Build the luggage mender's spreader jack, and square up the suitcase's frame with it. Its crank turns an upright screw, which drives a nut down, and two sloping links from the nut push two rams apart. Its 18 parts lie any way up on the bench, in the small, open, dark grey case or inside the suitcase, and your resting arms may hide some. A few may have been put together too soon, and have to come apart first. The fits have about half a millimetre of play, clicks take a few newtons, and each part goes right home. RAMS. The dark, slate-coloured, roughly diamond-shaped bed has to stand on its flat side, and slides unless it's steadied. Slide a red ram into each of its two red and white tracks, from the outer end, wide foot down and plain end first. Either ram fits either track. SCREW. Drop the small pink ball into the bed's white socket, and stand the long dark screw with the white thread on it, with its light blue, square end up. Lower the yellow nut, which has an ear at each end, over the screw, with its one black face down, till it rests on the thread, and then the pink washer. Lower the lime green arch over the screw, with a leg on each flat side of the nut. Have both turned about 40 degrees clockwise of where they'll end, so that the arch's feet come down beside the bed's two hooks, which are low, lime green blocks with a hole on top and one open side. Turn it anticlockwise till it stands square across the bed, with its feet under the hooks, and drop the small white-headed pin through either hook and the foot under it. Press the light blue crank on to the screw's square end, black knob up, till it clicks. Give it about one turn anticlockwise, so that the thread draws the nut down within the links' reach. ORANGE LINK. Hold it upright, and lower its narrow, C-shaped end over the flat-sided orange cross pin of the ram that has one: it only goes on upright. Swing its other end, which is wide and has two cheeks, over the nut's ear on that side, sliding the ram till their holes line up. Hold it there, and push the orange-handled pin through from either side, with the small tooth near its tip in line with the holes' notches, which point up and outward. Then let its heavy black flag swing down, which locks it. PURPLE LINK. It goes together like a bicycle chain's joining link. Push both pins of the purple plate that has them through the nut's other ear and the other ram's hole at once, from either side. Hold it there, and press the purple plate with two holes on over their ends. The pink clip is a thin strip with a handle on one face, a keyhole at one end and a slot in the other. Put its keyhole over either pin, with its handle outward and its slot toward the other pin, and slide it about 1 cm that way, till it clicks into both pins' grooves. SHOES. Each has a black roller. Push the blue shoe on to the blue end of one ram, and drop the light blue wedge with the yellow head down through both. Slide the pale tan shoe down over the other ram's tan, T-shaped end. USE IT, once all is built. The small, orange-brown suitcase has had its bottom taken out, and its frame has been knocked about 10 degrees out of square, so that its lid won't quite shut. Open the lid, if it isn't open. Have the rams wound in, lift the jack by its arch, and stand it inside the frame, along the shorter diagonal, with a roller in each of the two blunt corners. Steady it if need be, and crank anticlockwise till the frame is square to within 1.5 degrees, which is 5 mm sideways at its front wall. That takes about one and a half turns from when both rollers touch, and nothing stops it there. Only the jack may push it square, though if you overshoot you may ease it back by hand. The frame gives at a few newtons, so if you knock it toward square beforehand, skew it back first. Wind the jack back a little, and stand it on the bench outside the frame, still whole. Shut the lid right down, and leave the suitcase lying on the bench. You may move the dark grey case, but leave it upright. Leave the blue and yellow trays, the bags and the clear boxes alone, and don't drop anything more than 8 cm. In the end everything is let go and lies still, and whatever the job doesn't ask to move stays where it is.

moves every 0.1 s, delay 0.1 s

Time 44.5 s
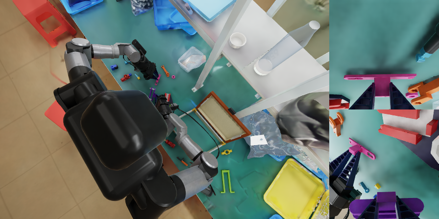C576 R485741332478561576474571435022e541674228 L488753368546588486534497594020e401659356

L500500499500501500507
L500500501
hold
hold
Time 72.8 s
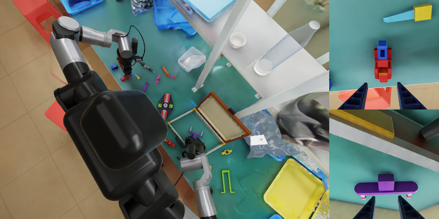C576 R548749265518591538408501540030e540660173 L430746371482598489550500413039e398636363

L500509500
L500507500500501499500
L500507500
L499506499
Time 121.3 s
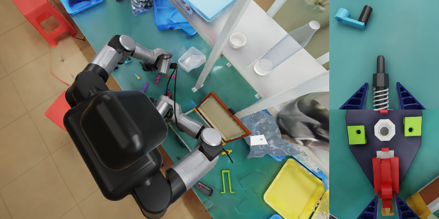C576 R498744298502599514598501481024e543653253 L461752396444571543561499579037e450657360

L496506501
L497505502
L496505501
L497505501
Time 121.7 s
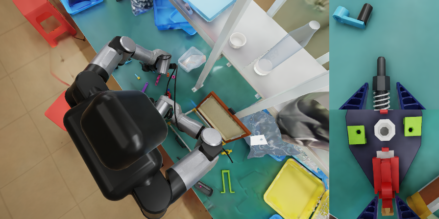C576 R498744298502599514598501481024e543653253 L460754397444571543561499579037e450658359

L497505501
L497504502
L497502501500500500463
L498501500500500500463
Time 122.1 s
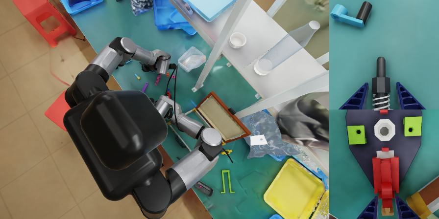C576 R498744298502599514598501481024e543653253 L459755397444571543561499579024e450659359

L499500500500500500476
L499500500500500500480
L499500500500500500480
L499500500500500500480
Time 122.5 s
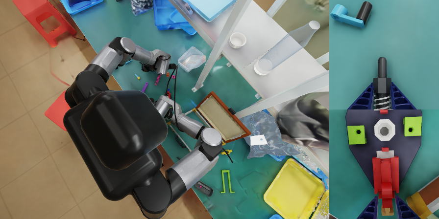C576 R498744298502599514598501481024e543653253 L459755397445571543561499579022e450659359

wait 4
R500494500500500500504
R500488500
R501485501
R501485500
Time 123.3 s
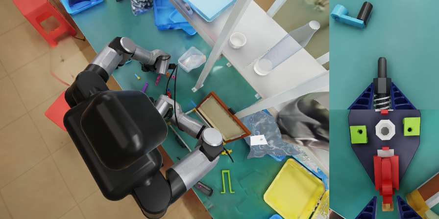C576 R497741298502599514598501481027e543652253 L459755397445571543561499579022e450659359

R501490500
R500496500
hold
hold
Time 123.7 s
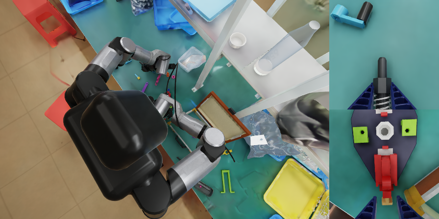C576 R497738298502599514598501481027e544650252 L459755397445571543561499579022e450659359

hold
R503499499499501501500e502501497
R509498496498502502500e507505488
R519498490497505504500e513510476
R529499481496507507500e519513462
R539499472495509508500e521515449
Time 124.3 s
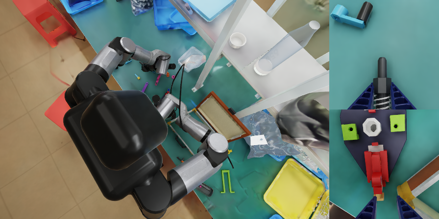C576 R505737294497599510597506476027e548653243 L459755397445571543561499579022e450659359

R548500460494510508500e519516438
R553501447493510507500e515514429
R558501431492510506500e509509422
R558499417491508506500e503501418
